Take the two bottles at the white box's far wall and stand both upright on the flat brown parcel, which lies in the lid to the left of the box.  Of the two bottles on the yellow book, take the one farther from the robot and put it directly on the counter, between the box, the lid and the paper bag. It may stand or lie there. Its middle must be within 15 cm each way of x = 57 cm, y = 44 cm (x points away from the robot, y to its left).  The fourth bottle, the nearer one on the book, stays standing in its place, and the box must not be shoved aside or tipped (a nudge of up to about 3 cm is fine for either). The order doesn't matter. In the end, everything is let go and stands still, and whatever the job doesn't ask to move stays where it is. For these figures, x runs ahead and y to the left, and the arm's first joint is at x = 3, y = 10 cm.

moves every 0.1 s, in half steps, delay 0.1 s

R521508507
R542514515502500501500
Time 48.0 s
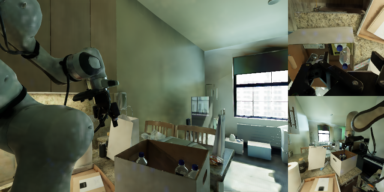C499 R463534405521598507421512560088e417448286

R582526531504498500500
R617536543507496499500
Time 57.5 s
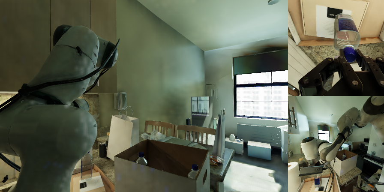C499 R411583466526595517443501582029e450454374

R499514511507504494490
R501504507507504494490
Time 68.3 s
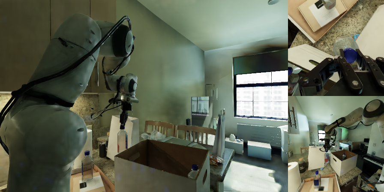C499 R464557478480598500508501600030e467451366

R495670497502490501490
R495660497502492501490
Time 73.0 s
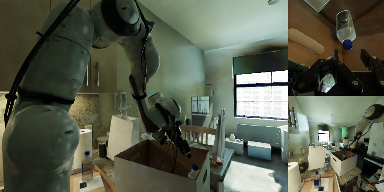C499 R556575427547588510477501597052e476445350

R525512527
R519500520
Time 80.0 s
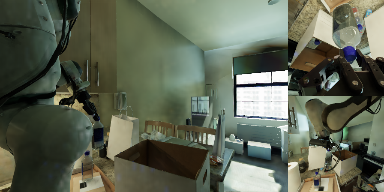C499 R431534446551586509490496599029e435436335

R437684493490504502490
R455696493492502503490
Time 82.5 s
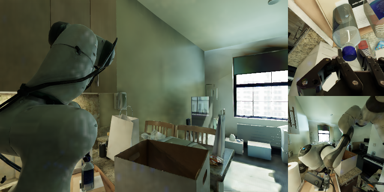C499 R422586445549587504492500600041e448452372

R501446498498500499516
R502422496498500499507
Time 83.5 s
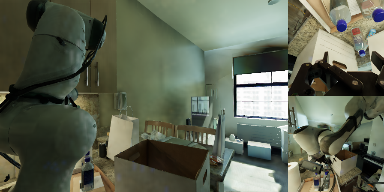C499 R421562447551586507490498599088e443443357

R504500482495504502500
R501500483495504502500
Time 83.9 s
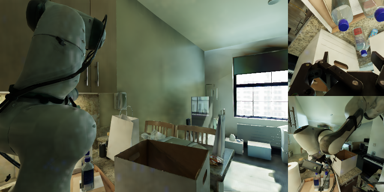C499 R422562446550586505491500600088e443442357

R501498494
hold
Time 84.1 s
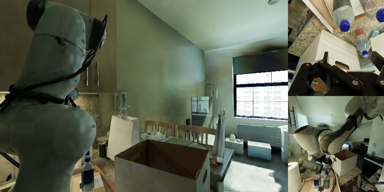C499 R421562445550587504491500600088e444442357

hold
hold
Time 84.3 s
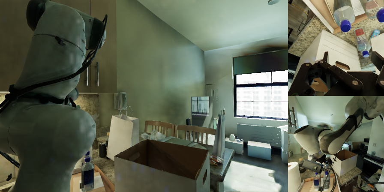C499 R422562445550587504492501600088e444442357

hold
hold
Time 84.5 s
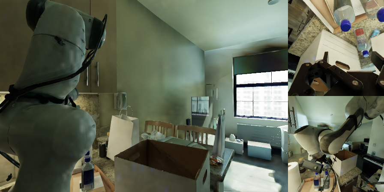C499 R422562445550586504492500600088e443442356

hold
hold
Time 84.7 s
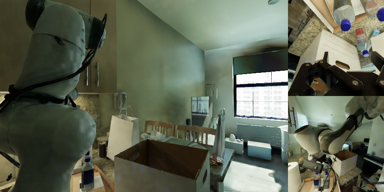C499 R422562445550586504492500600088e443442356

hold
hold
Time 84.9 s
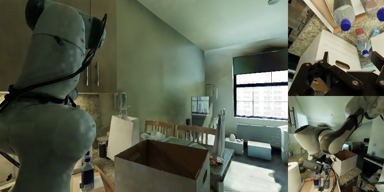C499 R422562445550586504492500600088e443442356

hold
hold
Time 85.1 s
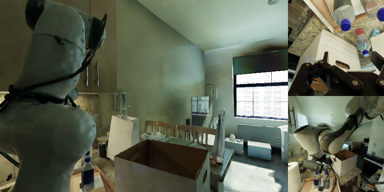C499 R422562445550586504492500600088e443442356

hold
hold
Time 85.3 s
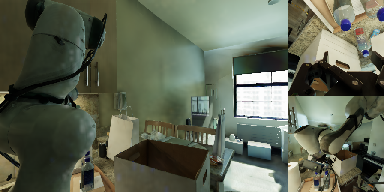C499 R422562445550586504492500600088e443442356

hold
hold
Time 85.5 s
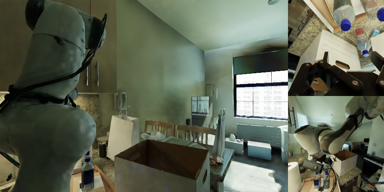C499 R422562445550586504492500600088e443442356

hold
hold
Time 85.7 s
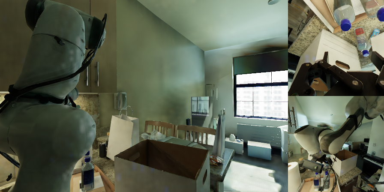C499 R422562445550586504492500600088e443442356

done
